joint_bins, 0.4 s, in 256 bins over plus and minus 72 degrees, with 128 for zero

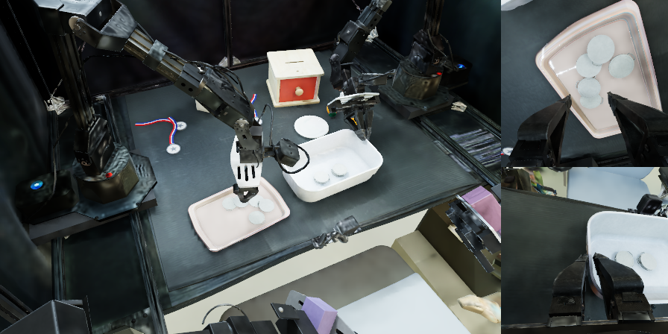R joints -10 12 46 71 65 -160, -144 -167 72, -86 8 -51, -3 98 20, 5. L joints -30 8 32 0 50 -10, -158 183 49, -1 -2 -100, -94 34 0, 47. Camera -635 377 680, 62 -28 -73, -41 -91 0

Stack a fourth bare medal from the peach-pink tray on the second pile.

128 128 128 128 128 128 4 128 128 128 129 128 127 191
